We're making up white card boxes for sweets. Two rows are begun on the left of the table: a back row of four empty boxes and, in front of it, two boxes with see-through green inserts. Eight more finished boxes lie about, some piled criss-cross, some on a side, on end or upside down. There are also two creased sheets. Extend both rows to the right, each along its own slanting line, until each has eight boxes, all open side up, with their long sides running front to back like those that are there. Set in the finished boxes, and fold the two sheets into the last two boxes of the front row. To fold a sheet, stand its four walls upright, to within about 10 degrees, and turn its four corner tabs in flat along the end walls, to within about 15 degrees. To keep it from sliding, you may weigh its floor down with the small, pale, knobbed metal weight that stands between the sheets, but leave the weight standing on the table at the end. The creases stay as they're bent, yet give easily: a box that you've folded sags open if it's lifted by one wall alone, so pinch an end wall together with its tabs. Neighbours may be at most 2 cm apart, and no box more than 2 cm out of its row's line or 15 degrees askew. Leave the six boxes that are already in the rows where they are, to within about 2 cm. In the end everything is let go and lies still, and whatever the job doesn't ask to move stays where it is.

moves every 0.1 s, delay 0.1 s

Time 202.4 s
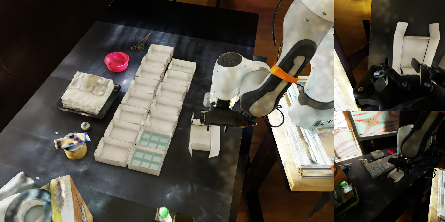C549 R549714406503600501401503512065e620559406

R501497499500501503500
R502498499
R502498499
hold
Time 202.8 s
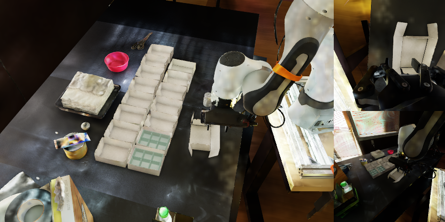C549 R549714406501600501401501513065e621559408

hold
hold
hold
hold
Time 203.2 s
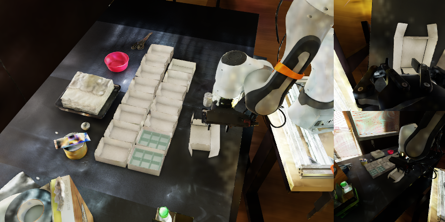C549 R550713406500600500401500513065e621558409

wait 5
R499502501
R499504501
R499509502
R499514502
R499527502
R497539503
R496542504
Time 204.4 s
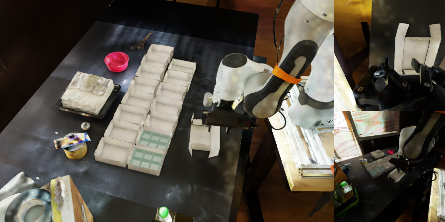C549 R550717405500600499401500514065e619560406

R496541505
R495530504
R495519501
R495510499500500500493
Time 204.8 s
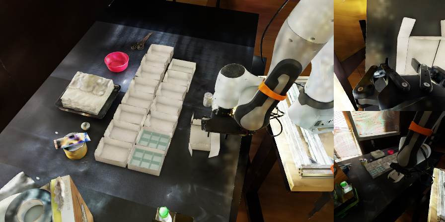C549 R551726407500600501401500514065e611565399

R496505498499500500493
R498502498499500500477
R498500498499499500482
R497498499499499500475
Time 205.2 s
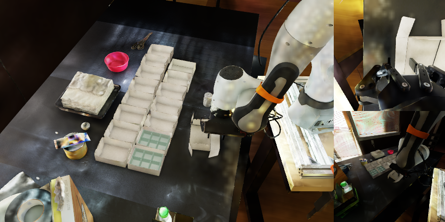C549 R550727407500600501401499514049e610567398

R496497499499499500484
R495496500499499500484
R494494500499499499491
R493493500499499499485
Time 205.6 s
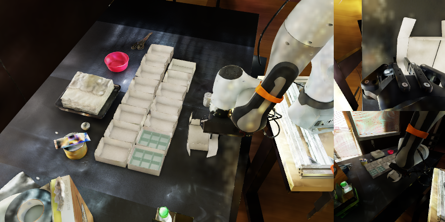C549 R548726407499600501401499515023e610566398

R495495501500499498490
R497497500500500497485
R501498499500500496491
R502495497500500497493
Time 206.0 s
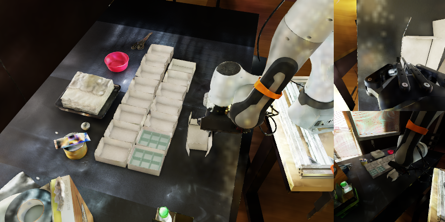C549 R545724408497600501401497513005e611566399

R503492496499501497500
R504493496499501497500
R505495495498501497500
R506501495498501497498
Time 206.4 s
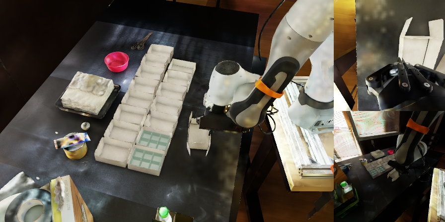C549 R544722408497600502401497513002e611565399

R506506495498501497498
R506507495498501497534
R506509495498501497534
R505497497499500497532
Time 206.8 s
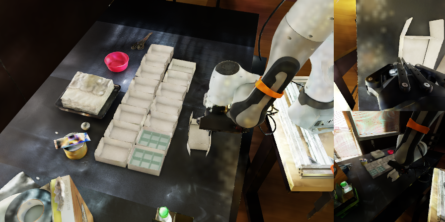C549 R544723408497600502401497514009e611565399

R503485498499500497523
R502473497499499498517
R504465494498500497508
R503472486497491497516
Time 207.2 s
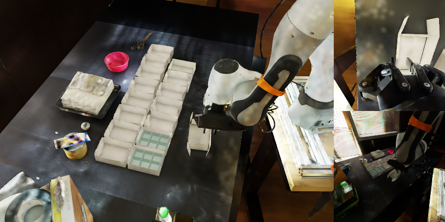C549 R542719409497600504401497512038e613564400

R501483480496481496514
R492494471497464496525
R480500466499449496516
R470503462500440496528
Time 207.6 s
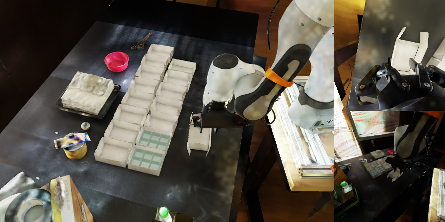C549 R540714403497600501401497490058e616561403

R465506463501437496520
R470508473501449496513
R477509481502460496505
R488509491502476496500
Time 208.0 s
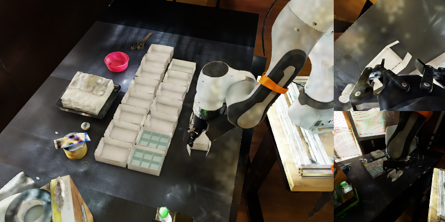C549 R530713392496600499422497438083e612564401

R495507496502486496500
R501506498501493496500
R503505499501496496500
R504504499500497496500
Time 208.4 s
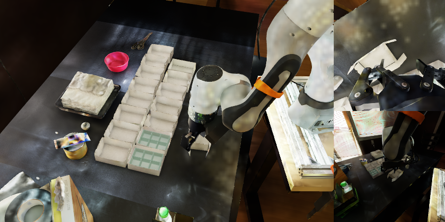C549 R527714391497600500432498427085e610566400

R504504500500498496500
R502503500500498497500
R501502500
hold
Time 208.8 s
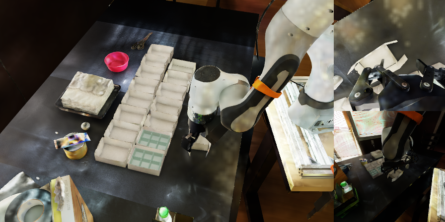C549 R528715391499600500433500426085e609566400

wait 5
R499501500
R498502500500501500500
R497506500
R497509500
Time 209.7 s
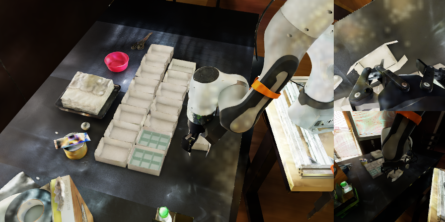C549 R528715391500600500434500425085e608567399

R498525500
R498541499
R497543499
R494540501
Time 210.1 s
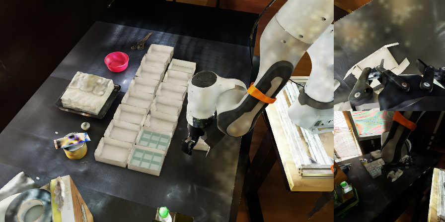C549 R529721390502600499433501425085e605569398

R493526501501501503500
R492513500500501503500
R495502500500508504485
R498496500500514504485
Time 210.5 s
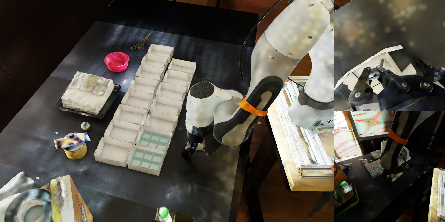C549 R529730391503600501433503426083e600575394

R501493501500513504472
R503491501500509503482
R504490503500491503464
R506490505500476503472
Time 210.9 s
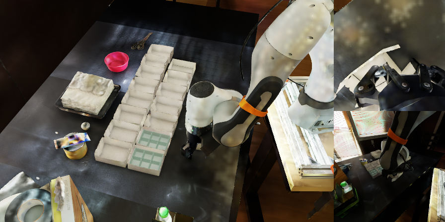C549 R528729390502600500428502430056e600575394

R507492507500462502469
R507493508499455502478
R506494508499457503476
R506494508499461503486
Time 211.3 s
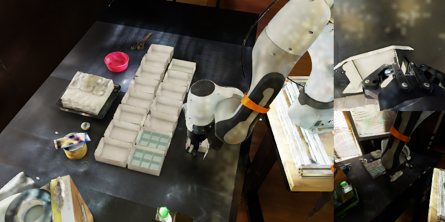C549 R529728391503600501458502409021e600573396

R508494508499474503481
R509495507499485503487
R508495505499493503494
R507494504499497503500
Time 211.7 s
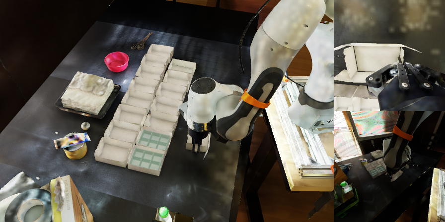C549 R530728393503600501483501401002e599572400

R506494503500498503534
R505495503500499503534
R505482503500499503531
R504469502500500503522
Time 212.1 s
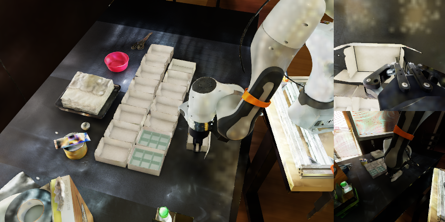C549 R531728393502600501485501401019e600571401

R504457502499500503516
R506450501499501502507
R512462497499493500521
R516477494499485499519
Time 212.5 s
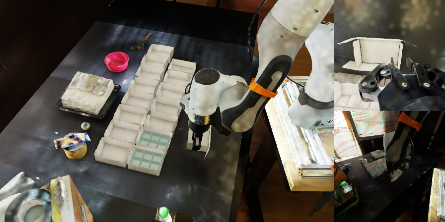C549 R529718394499600501488501401041e605567404

R521491490500469499535
R523500488500455498526
R521503489500457499523
R516502491500465499515
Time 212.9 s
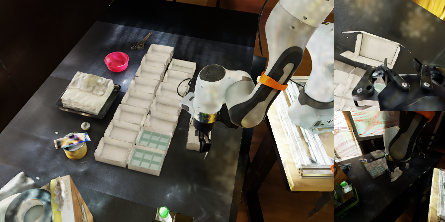C549 R533715391500600501520500402075e609564407

R509499497499479500506
R505497500499489501500
R503496501499495501500
R503496501
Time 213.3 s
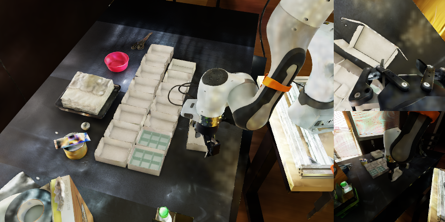C549 R536716389501600501542500409085e609564407

R503497501
R503497501
R502497501
R501498501
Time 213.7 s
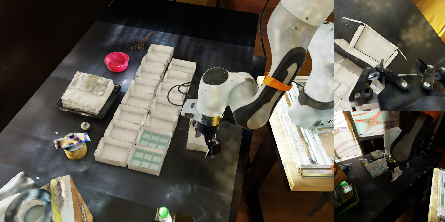C549 R536716390501600500543500410085e609563408

hold
hold
hold
hold
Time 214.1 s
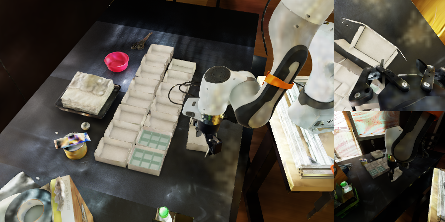C549 R537715390501600500543500410085e610563408

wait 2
R498502499
R497504499500501501500
R496507499
R496510499500502500500
R497527499
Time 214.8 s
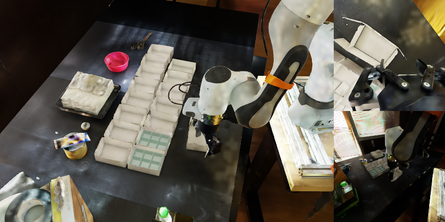C549 R536715390500600500543500410085e609563408

R497544499
R497547499
R496545500
R493532499
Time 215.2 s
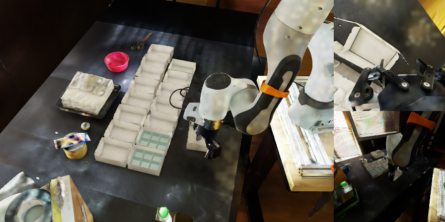C549 R537723390500600499542500409085e605566406

R491519497
R489508497500495500487
R487502497500489500487
R487499499500490500474
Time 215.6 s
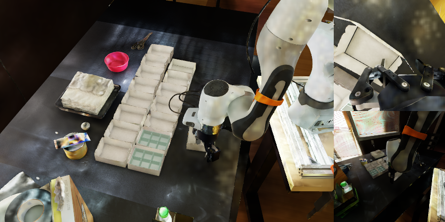C549 R537728390500600500545500411077e600570404

R488498501500492499483
R491498502500510499464
R494498503500526498473
R496498503500540498469
